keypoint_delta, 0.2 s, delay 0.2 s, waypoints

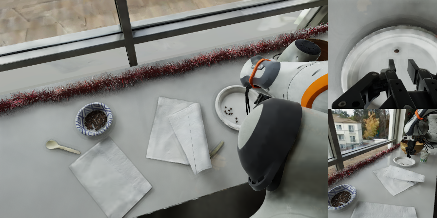R 392 772 408, -1 100 0, -34 0 -94, 26. Camera 826, 0 89 45, 100 -1 0

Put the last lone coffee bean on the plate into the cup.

R506518498500501504497500496
